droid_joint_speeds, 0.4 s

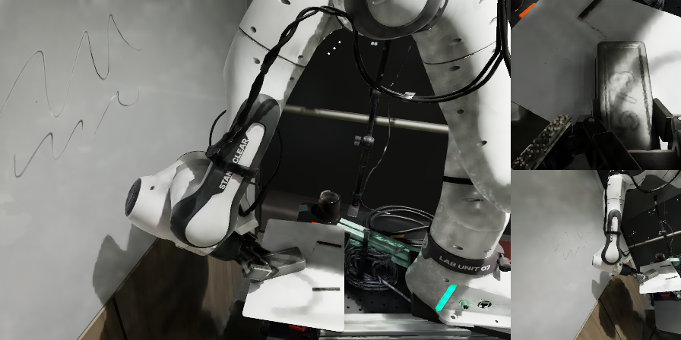R joints 7 31 10 -120 -17 105 -5, 360 57 77, -62 -39 -68, -55 84 2, 48. Camera 228 593 683, 25 -80 -55, -96 -29 0

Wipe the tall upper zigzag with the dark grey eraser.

[-0.02, -0.46, 0.05, -0.11, 0.12, -0.09, -0.02, 0.90]
